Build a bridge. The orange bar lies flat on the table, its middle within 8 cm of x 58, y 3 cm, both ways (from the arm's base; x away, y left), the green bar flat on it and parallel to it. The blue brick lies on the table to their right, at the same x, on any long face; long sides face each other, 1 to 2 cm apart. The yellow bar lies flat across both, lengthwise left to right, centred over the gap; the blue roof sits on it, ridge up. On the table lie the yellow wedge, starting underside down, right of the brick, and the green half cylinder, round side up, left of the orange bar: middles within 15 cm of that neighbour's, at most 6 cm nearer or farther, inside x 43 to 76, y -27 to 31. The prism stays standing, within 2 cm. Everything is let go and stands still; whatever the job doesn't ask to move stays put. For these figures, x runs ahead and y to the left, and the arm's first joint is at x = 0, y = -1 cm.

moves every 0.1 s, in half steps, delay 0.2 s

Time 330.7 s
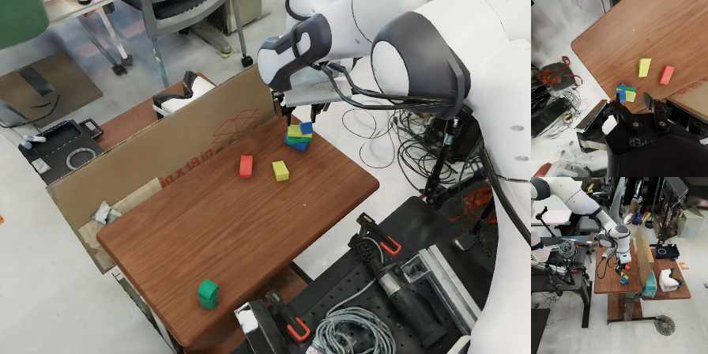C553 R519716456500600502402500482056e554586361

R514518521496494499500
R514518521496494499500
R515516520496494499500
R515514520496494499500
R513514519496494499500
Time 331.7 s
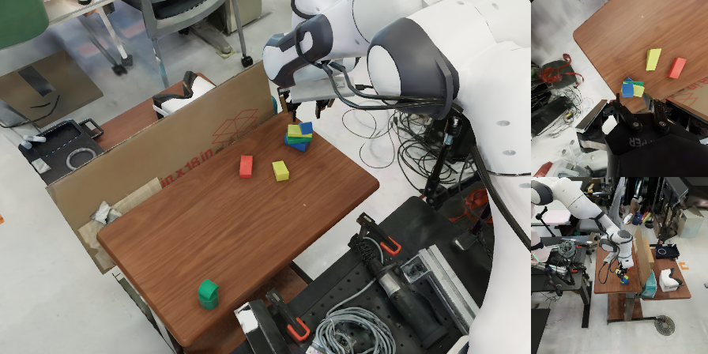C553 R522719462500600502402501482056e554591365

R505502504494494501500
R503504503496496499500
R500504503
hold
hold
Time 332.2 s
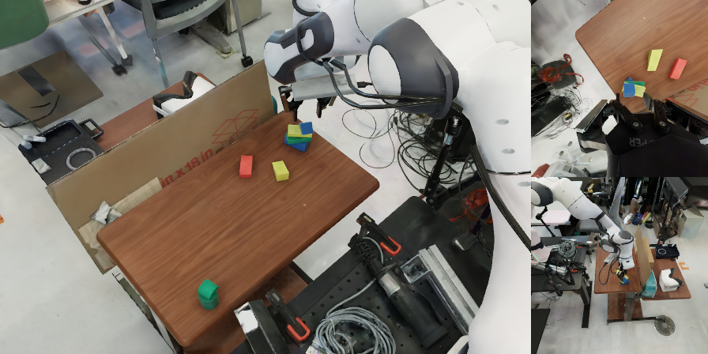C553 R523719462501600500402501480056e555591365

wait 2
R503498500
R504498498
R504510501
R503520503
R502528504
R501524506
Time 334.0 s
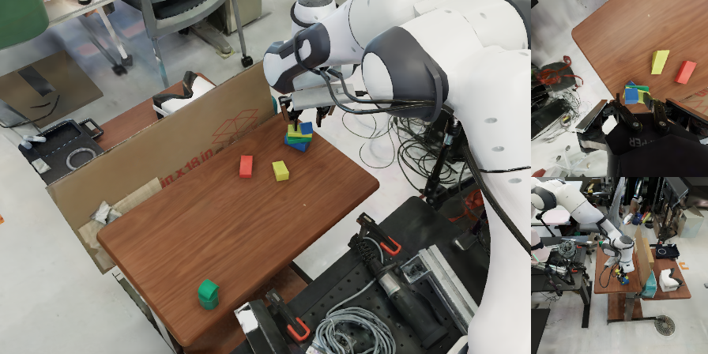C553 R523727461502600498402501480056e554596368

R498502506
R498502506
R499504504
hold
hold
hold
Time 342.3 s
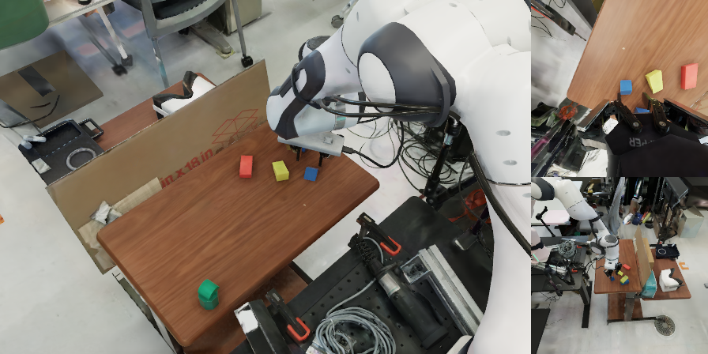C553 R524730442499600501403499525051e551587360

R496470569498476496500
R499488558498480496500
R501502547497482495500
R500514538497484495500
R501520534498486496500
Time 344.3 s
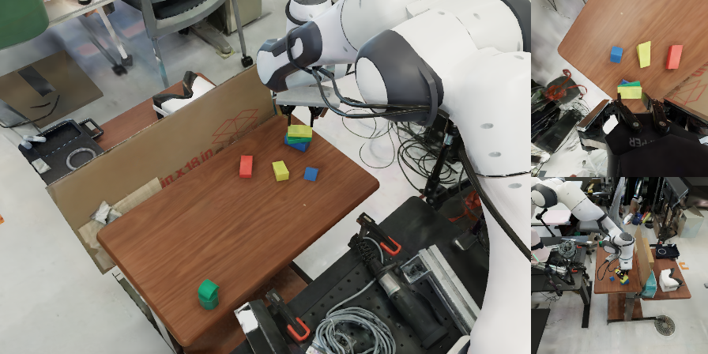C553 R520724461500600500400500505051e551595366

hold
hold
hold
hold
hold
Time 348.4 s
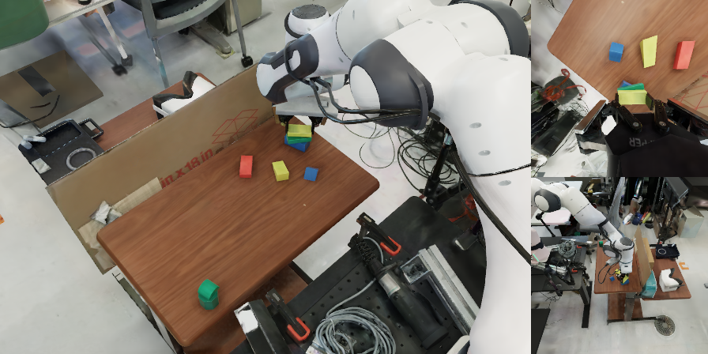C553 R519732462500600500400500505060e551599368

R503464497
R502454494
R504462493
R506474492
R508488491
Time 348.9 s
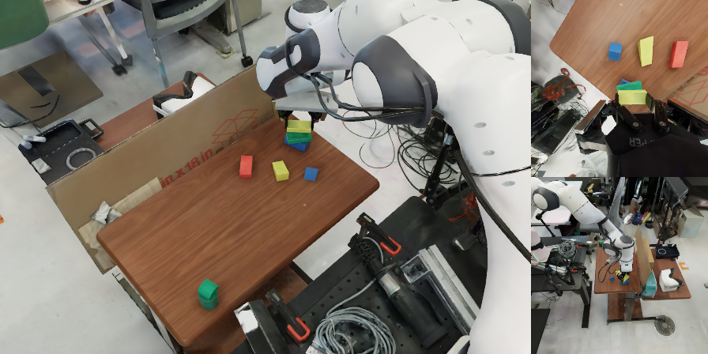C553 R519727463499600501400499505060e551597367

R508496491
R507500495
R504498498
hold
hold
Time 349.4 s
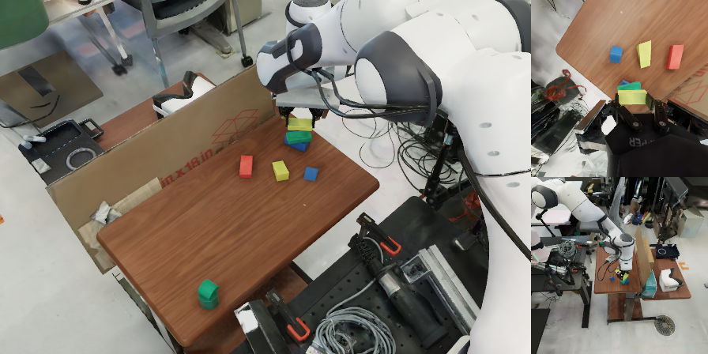C553 R519726461500600500400500505060e551596366

R502498504
hold
hold
hold
hold
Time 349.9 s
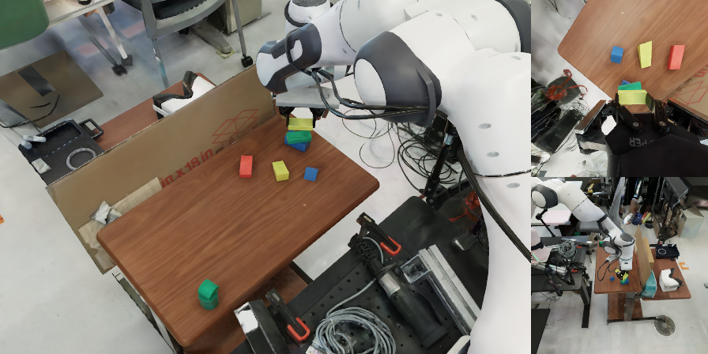C553 R520725461501600500400501505060e551595366

hold
R494488479500492500490
R491474457500484500490
R485478426499476502490
R483484404500472503490
R484494396502470504490
R486504393502468504490
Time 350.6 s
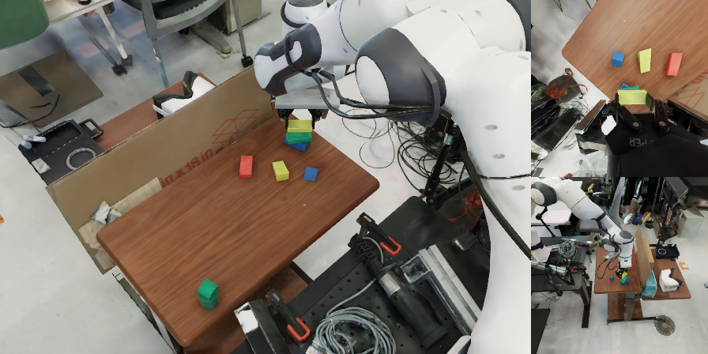C553 R518723455502600499400502498060e551591363

R489512393502468504490
R490514399502468504490
R488518400503468505490
R489520403505468504490
R489520406505468504490
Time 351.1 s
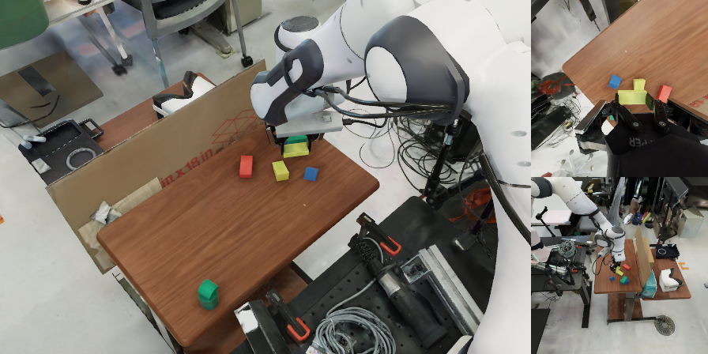C553 R515726436502600498402501481060e551584357

R488524407505468504490
R486528409503468505490
R489528416503468505490
R493518442503476505490
R494520457505478504490
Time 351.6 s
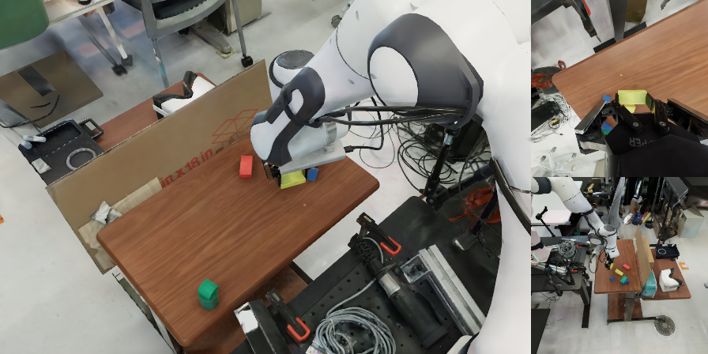C553 R512732419502600498406501465060e550581353

R494518467505480504490
R491520470505482504490
R492520472505484504490
R491524482505486504490
R494524492503488505490
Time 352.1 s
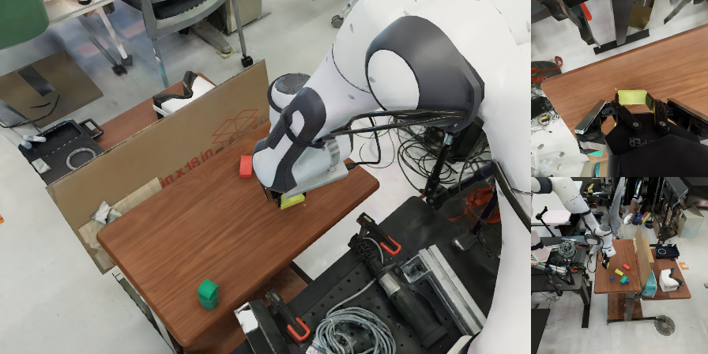C553 R512736411502600498410501456060e549581352

R493526499503490505490
R493528505503492505490
R492524506503492505490
R494524508503494505490
R492524509503494505490
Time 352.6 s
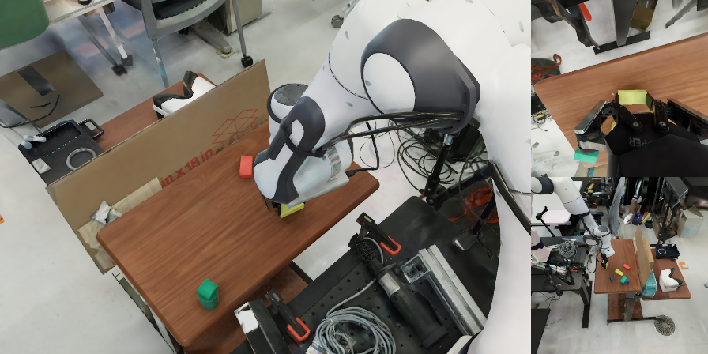C553 R512739408502600498412501453060e548582353

R491522511503496505490
R491518511503496505490
R490514512503496505490
R490510512503496505490
R490508512503496505490
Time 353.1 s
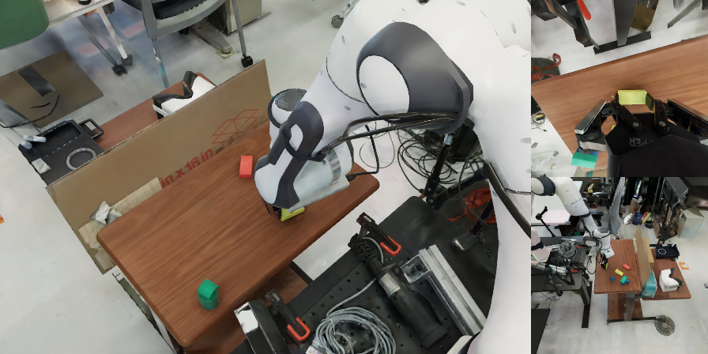C553 R512741408502600499412501453060e547583354

R490508512502496504490
R491508511
R495508509
R496506507
R497504503
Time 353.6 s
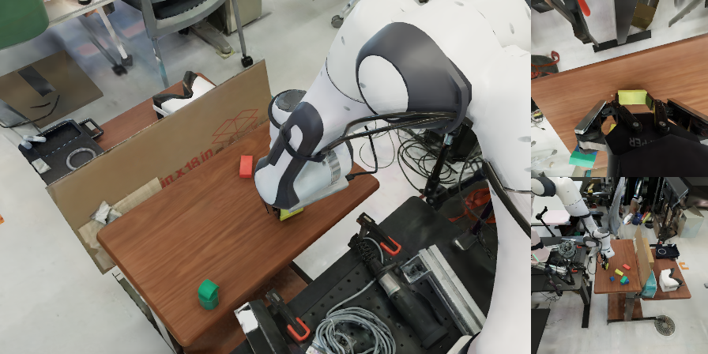C553 R511742409501600500413500451060e547584354

hold
hold
hold
hold
hold
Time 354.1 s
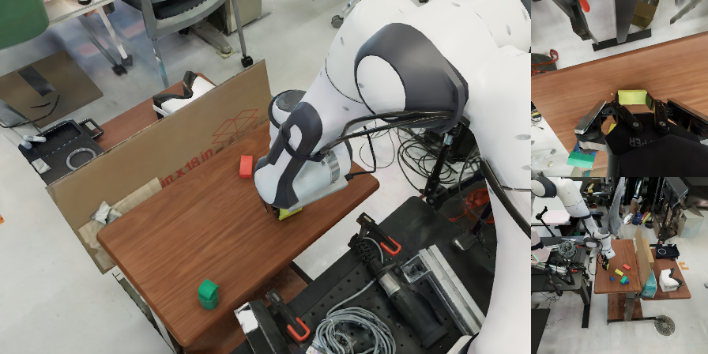C553 R511743410500600500413500451060e547585355

hold
hold
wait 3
R501498498500500500522
R501496498500500500522
R504480493500500500522
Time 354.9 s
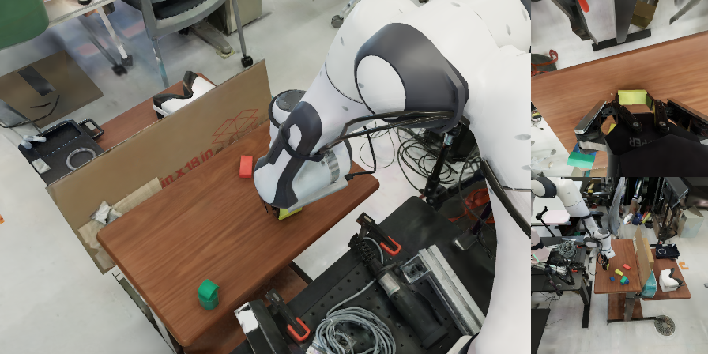C553 R511743410500600500413500451060e547584355

R507464488500500500516
R494442469500514500507
R482424449500526500500
R466424428500538497500
R459430415500544497500
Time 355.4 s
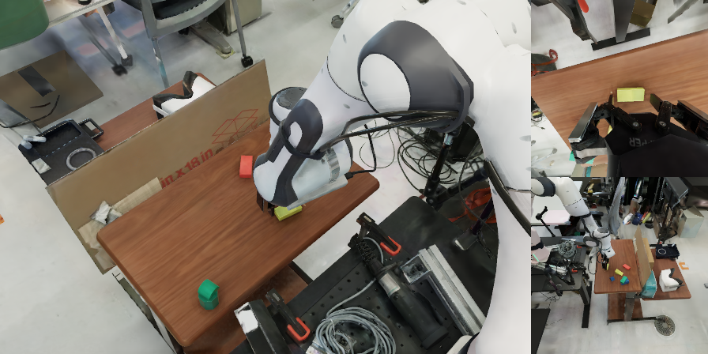C553 R509739409499600500411499455082e547582352

R465444420498542496500
R468454419498542496500
R469462424498546496500
R475466433500542497500
R470468429500542497500
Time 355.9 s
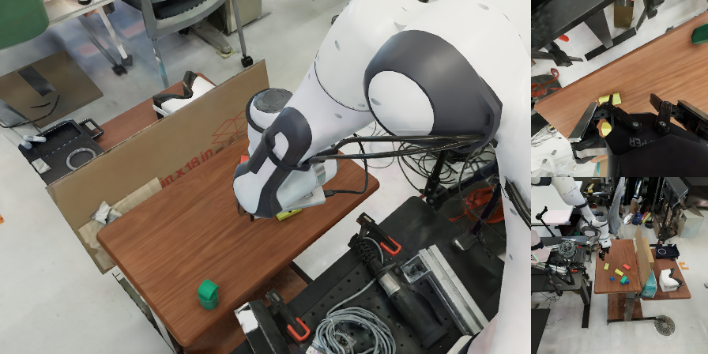C553 R499730396499600500403499477082e545575341

R467470427500544497500
R470472432497542497500
R466474428497544497500
R464474427498546499500
R469476433500542497500
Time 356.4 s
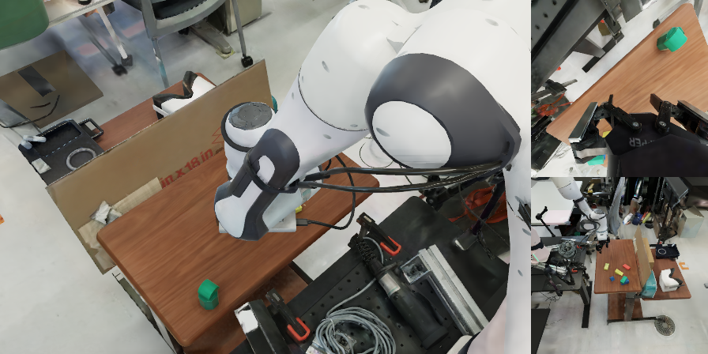C553 R489726383499600500400499500082e542572332

R467478429500542497500
R464480427498544496500
R468482435498542496500
R467486437500542497500
R469490443500540497500
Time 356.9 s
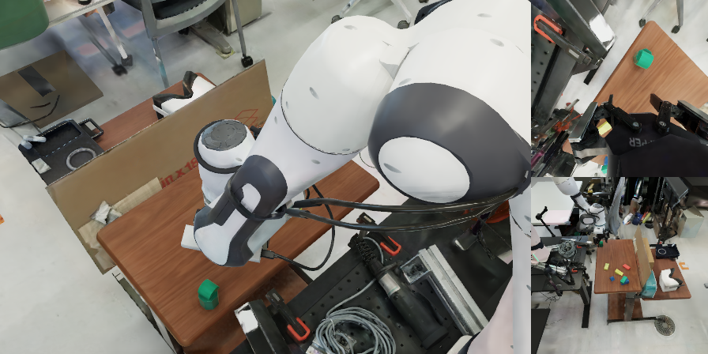C553 R480724370499600500403499524082e540571325

R469492449500536497500
R474494459500532497500
R480500468500528497500
R485504477500524497500
R489510486498522496500
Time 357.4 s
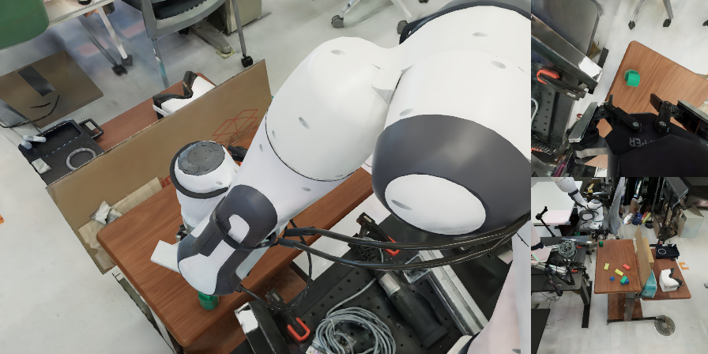C553 R474723360499600500409499542082e538570319

R490512490498518496500
R491516492500518497500
R489516491500516497500
R488516490501516496500
R488516493501514496500
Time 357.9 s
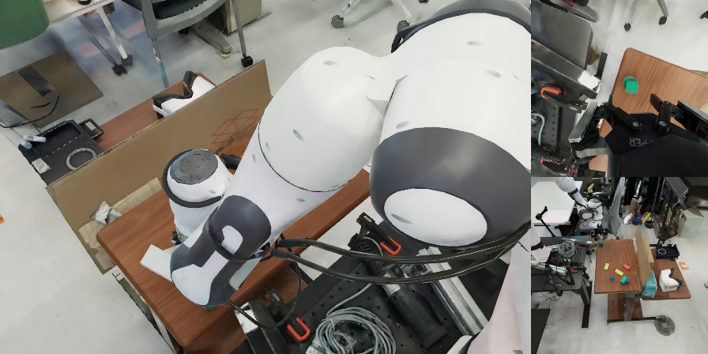C553 R472724357499600500413499550082e536571318

R490512497500510497500
R493510502500508497500
R498508506501508498500
R499506504501506498500
R499506504501506498500
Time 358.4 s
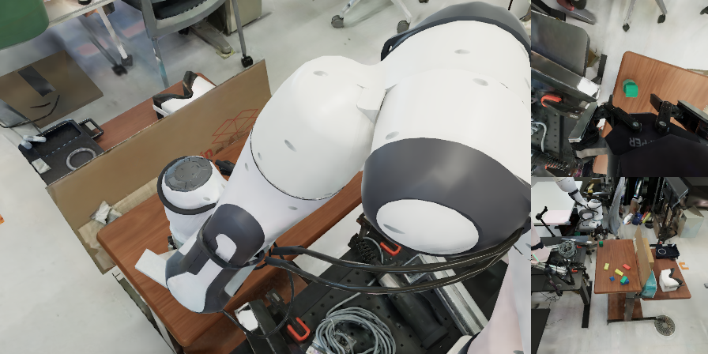C553 R470725355499600499415500552082e535572317

R499504504501506498500
R499504504
R499504504
R499502504
hold
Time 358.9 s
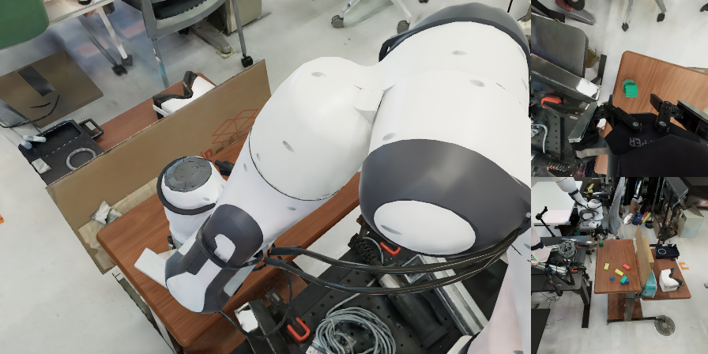C553 R470726356499600500416500555082e534572317

hold
hold
hold
hold
R497508500500502497474
R493516499500502497474
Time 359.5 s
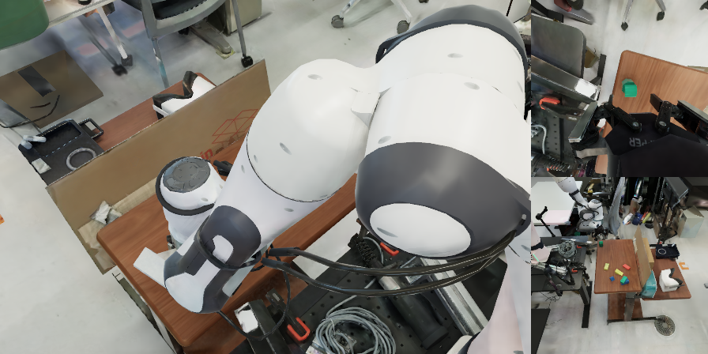C553 R470726356500600500416500555082e533573317

R489522501500504497476
R490520502500502500486
R494522501
R497520497
R497520497
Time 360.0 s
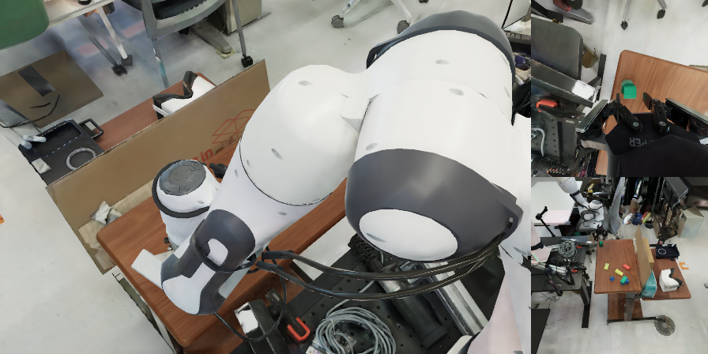C553 R469728356501600500417501556055e532575317

R495516496
R495514496
R495514496
R495510496
R494508498
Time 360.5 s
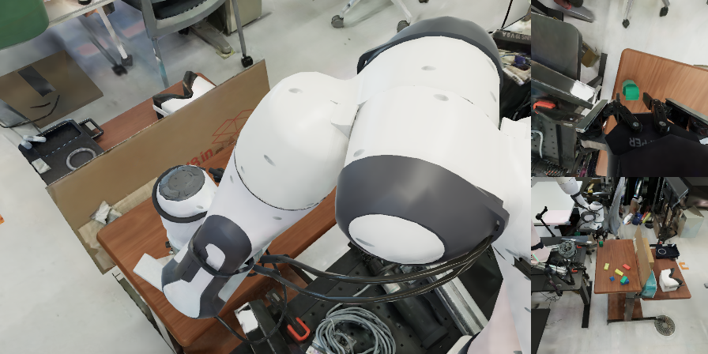C553 R470731356502600500417502556055e530576317

R494506498
R494504498
R494504498
R494504498
R496504499
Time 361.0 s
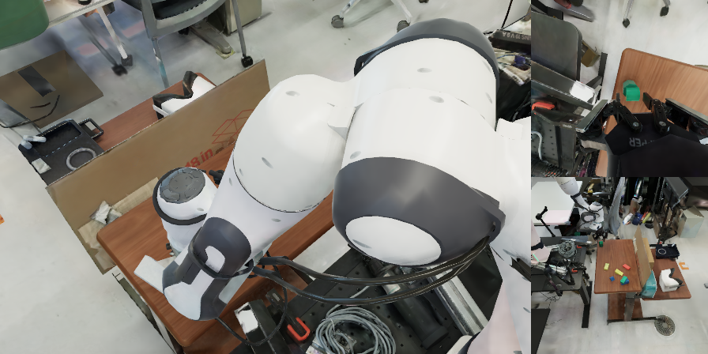C553 R470731356502600500417501556055e530576318

hold
hold
hold
hold
hold
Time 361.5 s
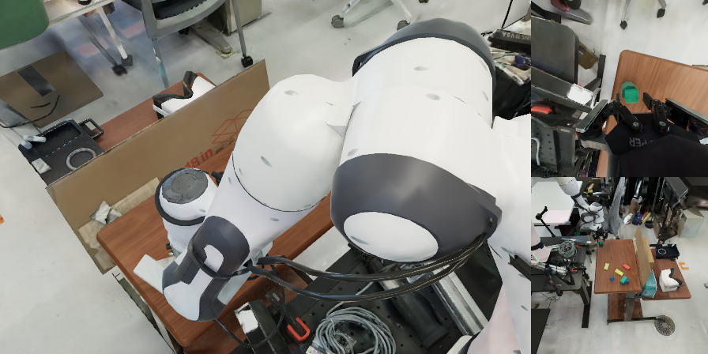C553 R469732356500600500418500557055e529577318

hold
hold
hold
hold
R503498500501502498460
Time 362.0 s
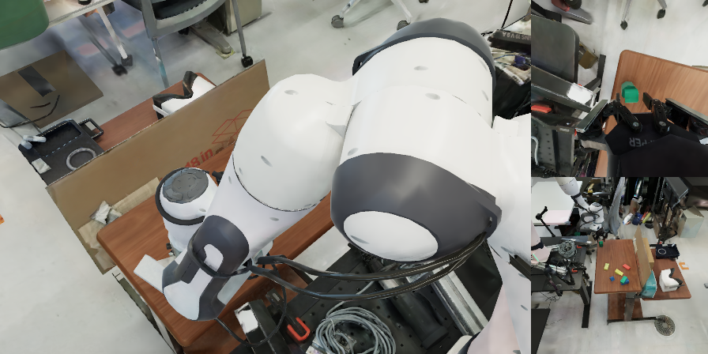C553 R469732356500600500417500556055e529577318

R503498500501502498460
R503498500501502498460
R503498500501502498460
R501498498501502498466
R501496498501502498471
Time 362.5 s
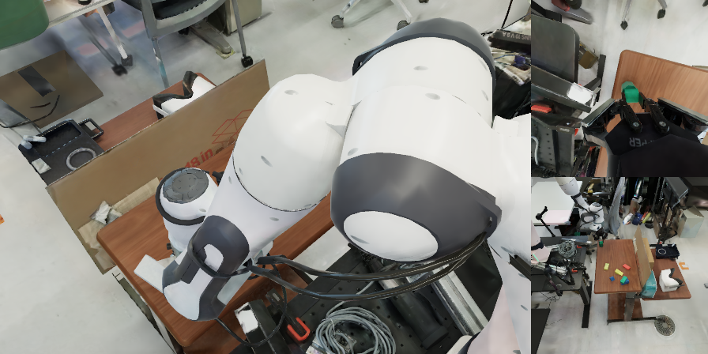C553 R469732356500600500417500556030e529577318

R501488498500502500471
R501478498500502500471
R503464500
R503450500
R505456497
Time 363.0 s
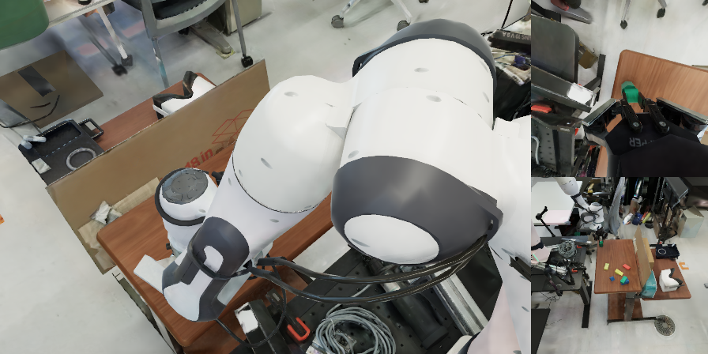C553 R469731356500600501418499557030e530576318

R507466495
R508480494
R509490495
R508494496
R504496498
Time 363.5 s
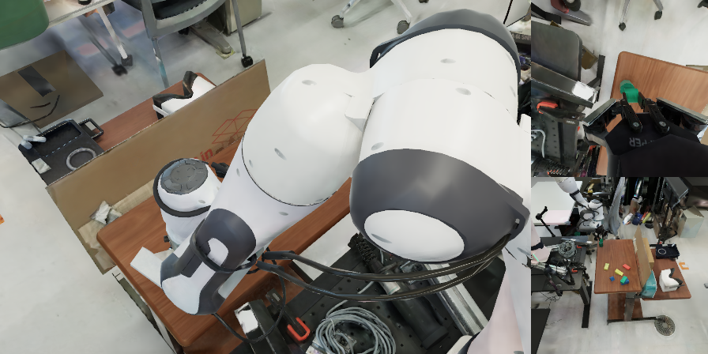C553 R469726356499600500418499557030e533573317

hold
hold
hold
hold
hold
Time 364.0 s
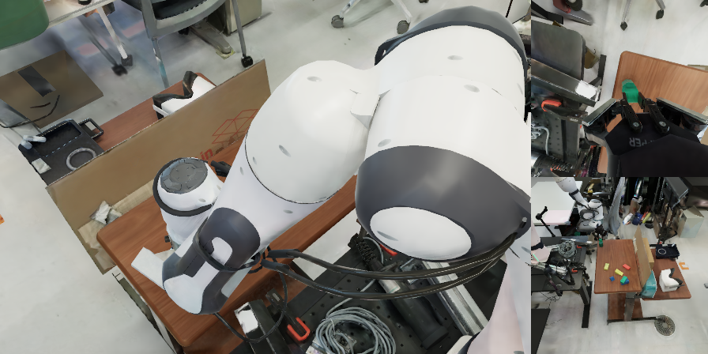C553 R470726355500600500418500557030e534573317

R496488527
R491474555
R486478581
R480488597
R479502604497494500490
R483512581498494499490
R480528582498494499490
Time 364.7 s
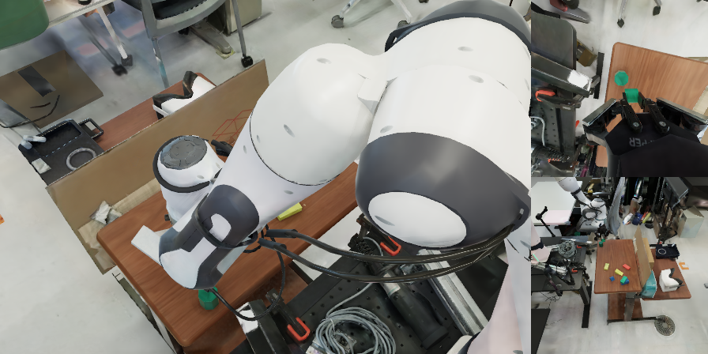C553 R469721367500600500419500559030e535573320

R476538583498494499490
R473546594500492500490
R474542577500494500490
R474548577497494500490
R471554577497494500490
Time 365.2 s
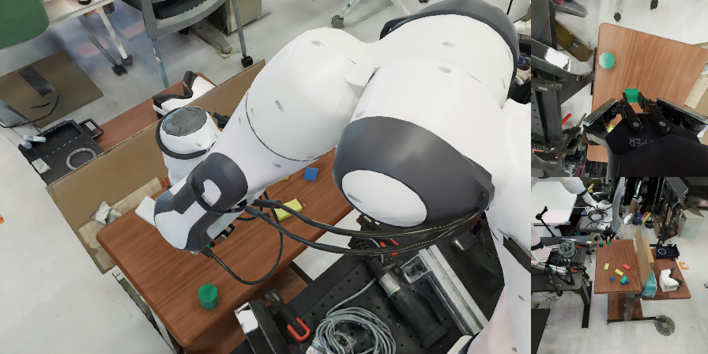C553 R468723382501600501419500558030e532577326

R469558586497494500490
R470552571496494502490
R471558564496494502490
R471560554496494502490
R472560550495496503490
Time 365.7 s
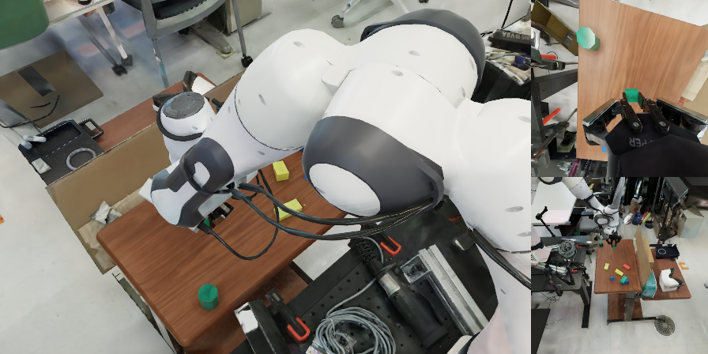C553 R467728395502600502418501557030e528584332

R473558543495496503490
R476548532495496503490
R478548521496496505490
R479546514496496505490
R479546506496496505490
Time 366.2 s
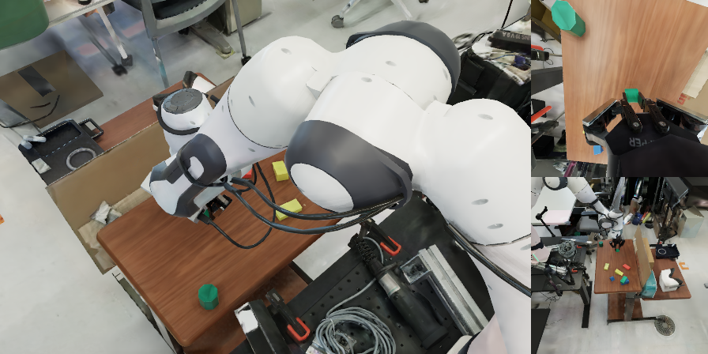C553 R466733402503600502418501557030e525590337

R481546508495496506490
R481544508495496506490
R482544509495498506490
R482544509496498505490
R482542506498498506490
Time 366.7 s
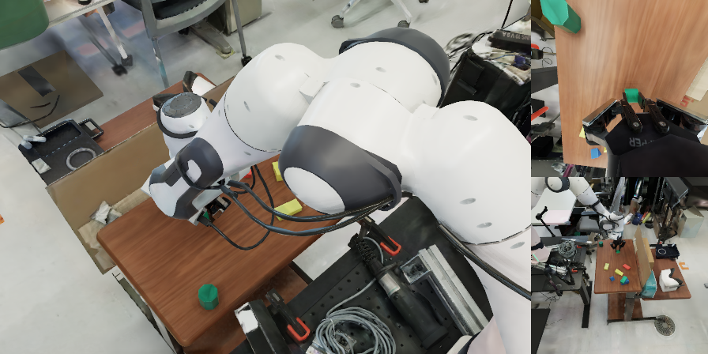C553 R466737402503600501418502557030e524593338

R481538505498496506490
R482532503496498507490
R482528506496498507490
R482526506496498507490
R484526507498496506490
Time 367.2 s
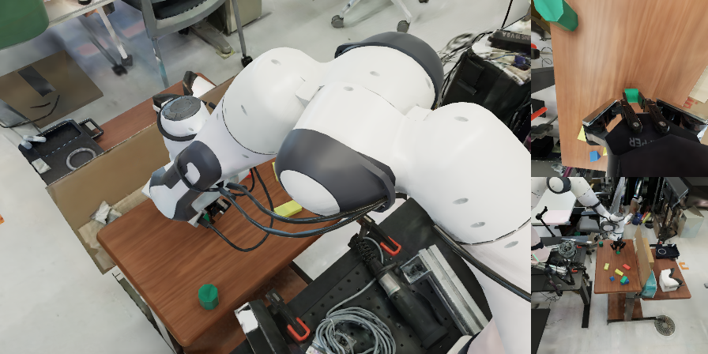C553 R465739402503600501418502557030e523595339

R487524507498498506490
R491520505
R493512502
R496502502
hold
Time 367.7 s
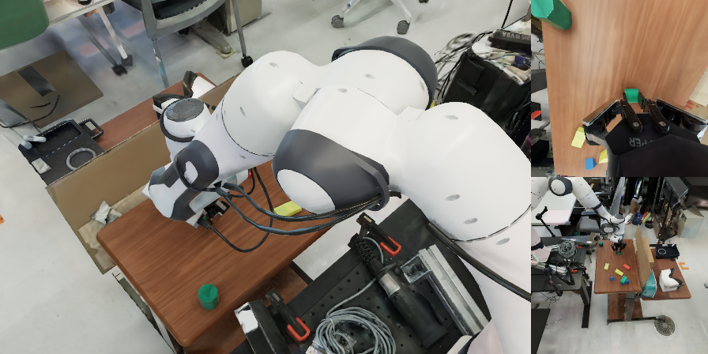C553 R464742403500600499417501556030e523597341

hold
R503498497
R503498497
R503498497
R503498497
R503498497
R503498497
R503498497
R503498497501500498526
R503496497501500498526
R508480494501500498526
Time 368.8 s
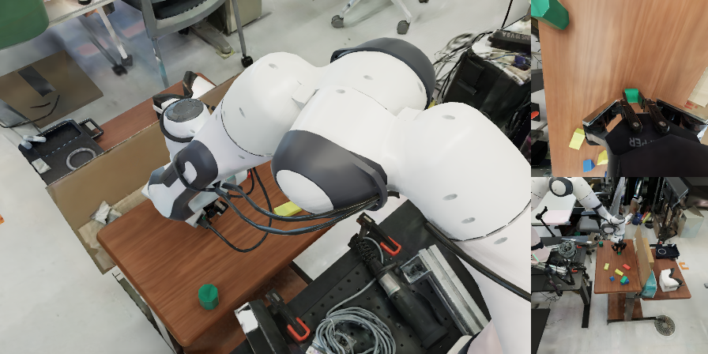C553 R463742404500600499417500556030e523598341

R513464490501500498519
R525438510501490498510
R536416532501480498500
R550422556500470497500
R562436569498466496500
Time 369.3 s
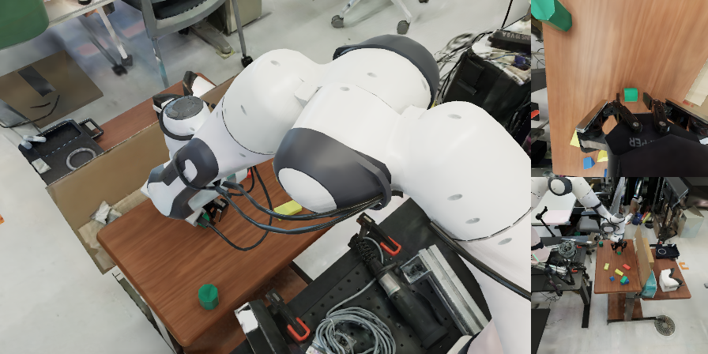C553 R463738405499600501415499553056e524595341

R568454578498466496500
R554474557498474496500
R548486555498474496500
R543492558498470496500
R543492571498468496500
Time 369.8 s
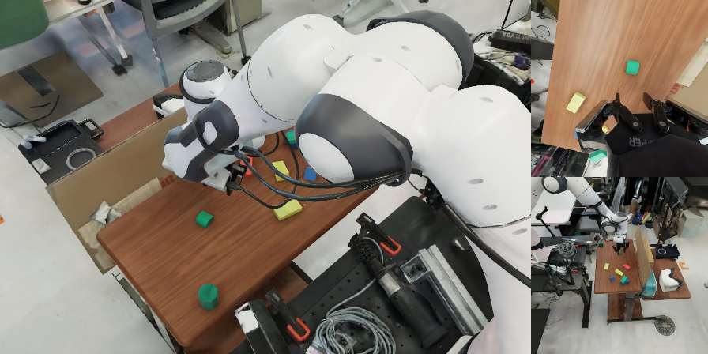C553 R473730418499600501407499538056e531591345

R533494561497474497500
R534502569497474497500
R532512568498474496500
R531518569498472496500
R528520564498476496500
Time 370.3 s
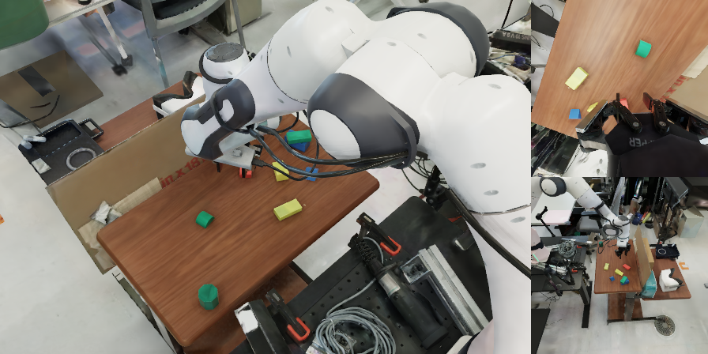C553 R480728429498600501403498522056e535592351

R519518549498480496500
R514520540498484496500
R509522533498486496500
R508524528498486496500
R507522526498488496500
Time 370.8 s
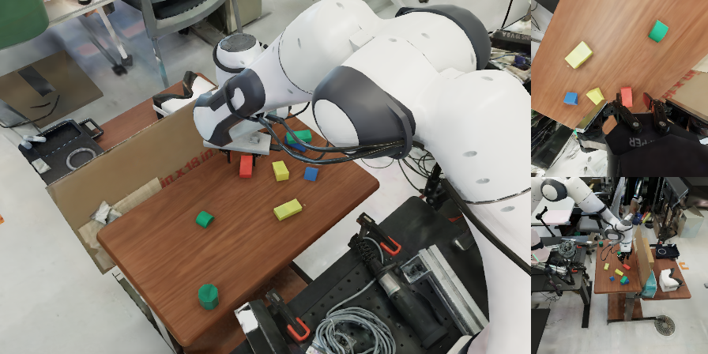C553 R484731437498600501401498512056e537595356

R508522525498488496500
R508518525498490496500
R510518526498490496500
R509516523498490496500
R508514519498492496500
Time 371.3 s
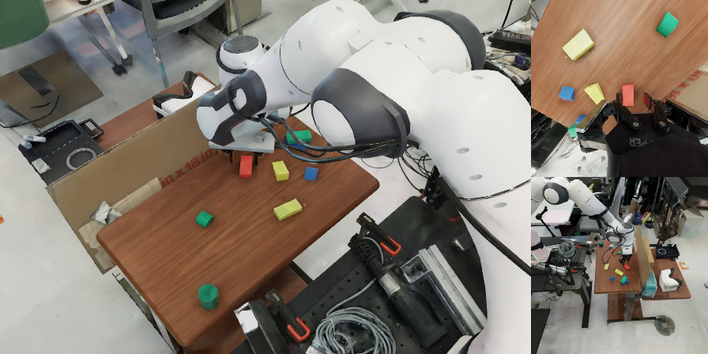C553 R485734439498600500400498507056e537598358

R506510515498494496500
R504506511499496494500
R504504511499496494500
R504504511
R502504510
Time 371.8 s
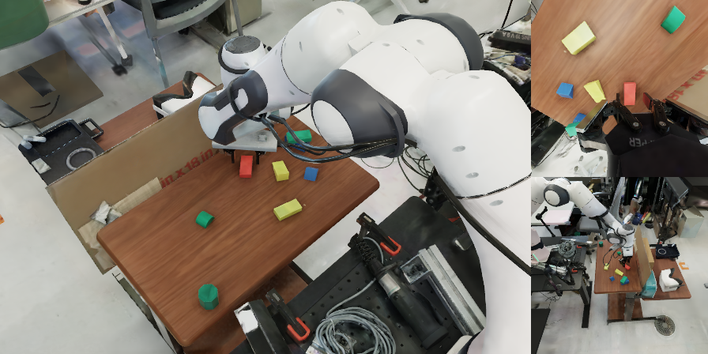C553 R486735441499600500400499504056e537600359

R502504507
R502504504
hold
hold
hold
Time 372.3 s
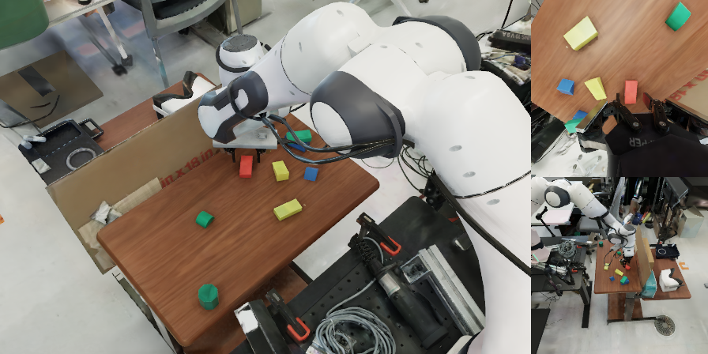C553 R487736442501600500400501502056e537601360

hold
hold
hold
hold
R497508500
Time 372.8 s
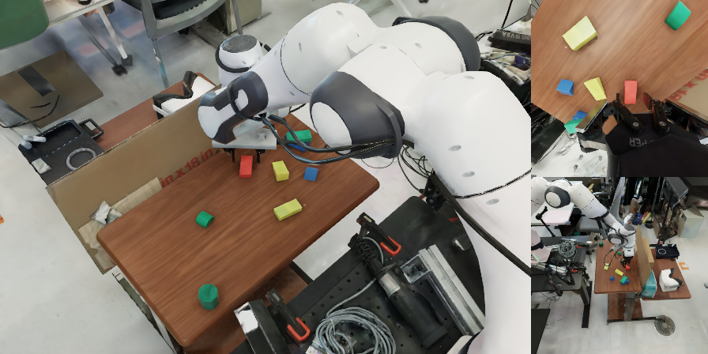C553 R486736442501600500400501503056e537602360

R496516502
R495522503
R495520506
R496520505
R497520503
R497522503
